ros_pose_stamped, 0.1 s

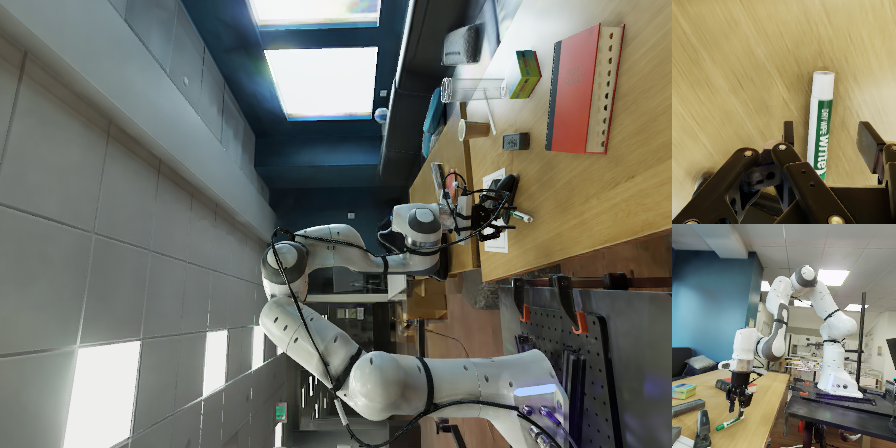R 400 279 42, 0 0 -100, -94 34 0, 51. Camera 208 -823 499, 16 99 5, 0 5 -100
pose: {position: {x: 0.4002, y: 0.2791, z: 0.0424}, orientation: {x: 0.576, y: -0.818, z: 0.001, w: 0.002}}
gripper: {position: 0.0514}

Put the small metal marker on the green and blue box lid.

pose: {position: {x: 0.4025, y: 0.2822, z: 0.0295}, orientation: {x: 0.570, y: -0.822, z: 0.001, w: 0.002}}
gripper: {position: 0.0523}
